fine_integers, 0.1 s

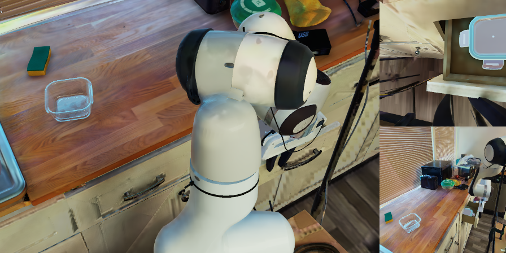R 253 -331 97, -4 21 -98, 8 -97 -21, 36. Camera -287 216 1212, 55 -28 -79, -45 -89 0
25348,-33101,9707,-29304,-1292,394,3561

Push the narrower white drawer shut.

34987,-34681,9109,-29893,-1114,-1566,3630
